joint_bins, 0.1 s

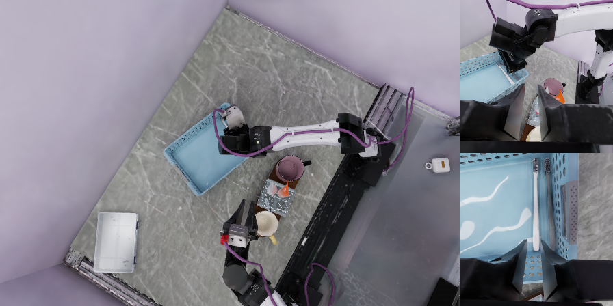R joints 32 124 106 -55 27 56, 423 -96 84, 46 -25 -85, -47 -88 0, 22. L joints -12 69 47 20 56 -14, 295 91 301, 36 -93 0, -90 -35 26, 22. Camera 337 130 1233, 8 -15 -99, -86 -50 1

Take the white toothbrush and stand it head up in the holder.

127 130 127 129 126 128 65 128 128 128 128 128 128 65
